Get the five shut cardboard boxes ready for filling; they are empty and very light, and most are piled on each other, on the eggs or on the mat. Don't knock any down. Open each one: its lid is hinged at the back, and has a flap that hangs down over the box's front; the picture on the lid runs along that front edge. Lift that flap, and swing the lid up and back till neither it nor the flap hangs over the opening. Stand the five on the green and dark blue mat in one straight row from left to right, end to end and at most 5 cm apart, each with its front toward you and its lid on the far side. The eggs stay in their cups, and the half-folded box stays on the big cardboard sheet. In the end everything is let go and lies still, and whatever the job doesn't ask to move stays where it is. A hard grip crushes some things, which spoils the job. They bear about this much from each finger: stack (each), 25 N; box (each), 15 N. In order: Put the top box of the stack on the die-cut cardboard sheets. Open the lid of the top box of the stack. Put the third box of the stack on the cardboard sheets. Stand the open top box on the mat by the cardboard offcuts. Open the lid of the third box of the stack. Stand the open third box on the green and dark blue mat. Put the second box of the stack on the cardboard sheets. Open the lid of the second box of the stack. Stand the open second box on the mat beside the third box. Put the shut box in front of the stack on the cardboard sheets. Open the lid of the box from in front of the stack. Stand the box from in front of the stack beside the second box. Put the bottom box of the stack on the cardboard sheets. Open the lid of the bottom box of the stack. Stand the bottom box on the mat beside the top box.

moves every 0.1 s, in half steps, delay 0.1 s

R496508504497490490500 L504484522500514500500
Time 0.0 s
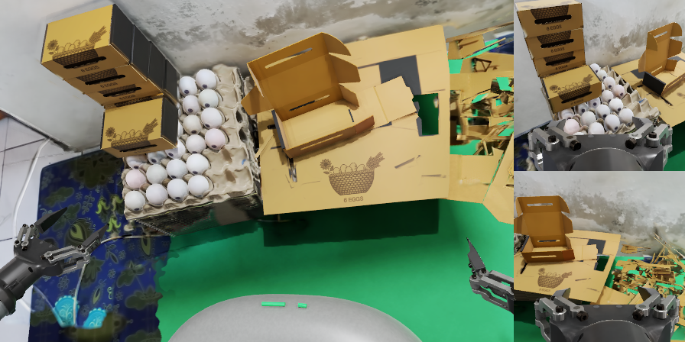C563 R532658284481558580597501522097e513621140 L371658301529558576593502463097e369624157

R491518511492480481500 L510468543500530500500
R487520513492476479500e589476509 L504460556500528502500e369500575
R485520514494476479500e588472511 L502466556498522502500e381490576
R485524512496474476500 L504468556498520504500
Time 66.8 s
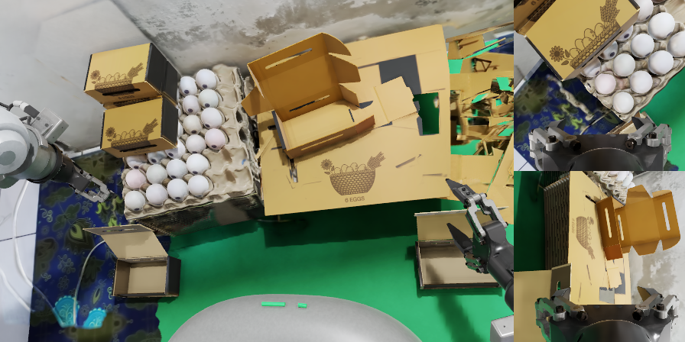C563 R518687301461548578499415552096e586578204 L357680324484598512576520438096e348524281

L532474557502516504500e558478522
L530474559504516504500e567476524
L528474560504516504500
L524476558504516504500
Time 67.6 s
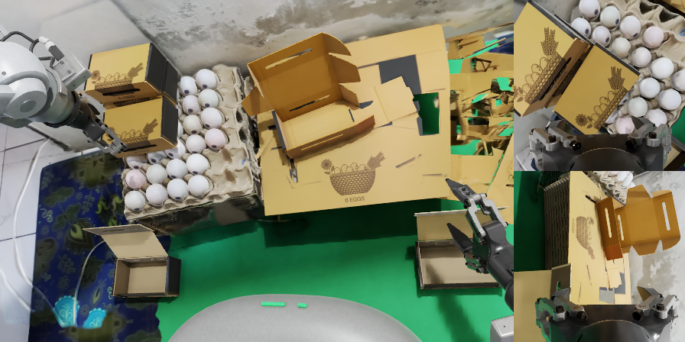C563 R518687301461548578499415552096e586578204 L370669347483596522558527423096e367518288

L520476558502514504500
L526474562504516504500
L526472564506516503500
L530474561504518502500
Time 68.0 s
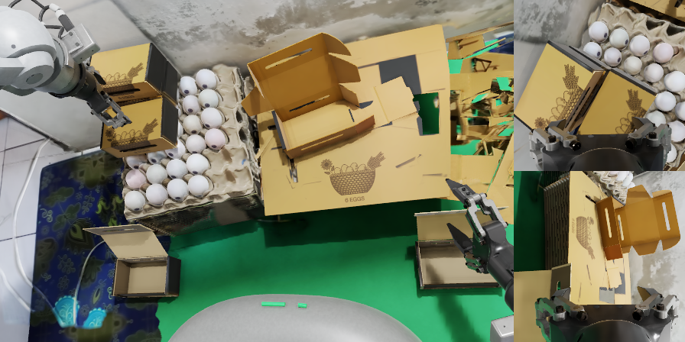C563 R518687301461548578499415552096e586578204 L375664359483595526548531418096e374518290

L526472564504516502500
L524474560506514501500
L521478550504512502500
L516482537502510502500e494508505
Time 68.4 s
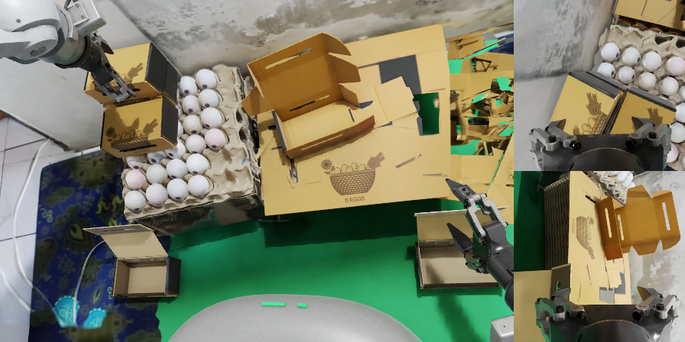C563 R518687301461548578499415552096e586578204 L380659371485594531538535414096e378518291

L510488523502506500500e486506501
L508492517502504500500
L508492517
L510490519500504500500
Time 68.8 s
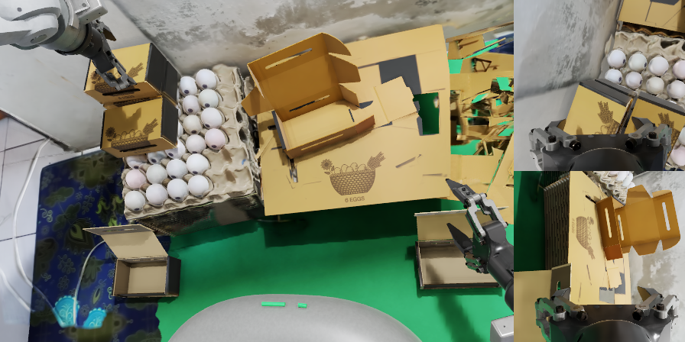C563 R518687301461548578499415552096e586578204 L381657376486593533533536413096e378519291

L508492517500506500500
L505494514
L505494512e490504501
L505494512502502500500e488504501
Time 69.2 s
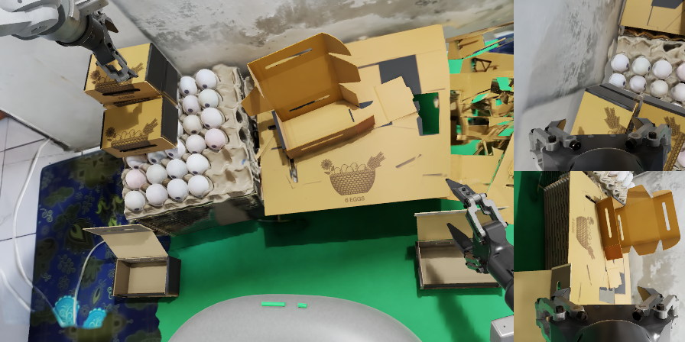C563 R518687301461548578499415552096e586578204 L383656379487593534531536412096e379520292

L505494512502504500500
L505494510
L503496506
hold
